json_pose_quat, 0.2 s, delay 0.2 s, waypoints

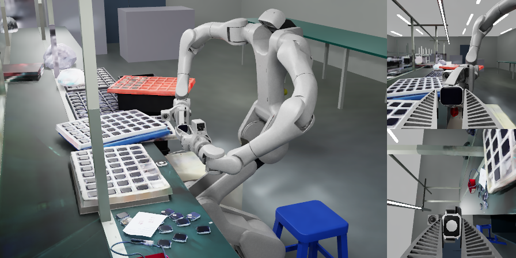R 386 -31 206, 31 95 1, 1 1 -100, 35. L 387 -3 210, 1 -100 0, -100 -1 0, 49. Camera 950 1690 861, -32 -88 -34, -94 34 0
{"right": {"position": [0.386, -0.031, 0.206], "rotation": [0.703, -0.693, 0.110, -0.113], "gripper": 0.035}, "left": {"position": [0.387, -0.003, 0.210], "rotation": [0.497, 0.502, -0.496, 0.504], "gripper": 0.049}}

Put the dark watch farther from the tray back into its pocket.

{"right": {"rotation": [0.704, -0.693, 0.109, -0.113], "gripper": 0.030}, "left": {"position": [0.387, -0.004, 0.208], "rotation": [0.500, 0.501, -0.496, 0.502], "gripper": 0.036}}
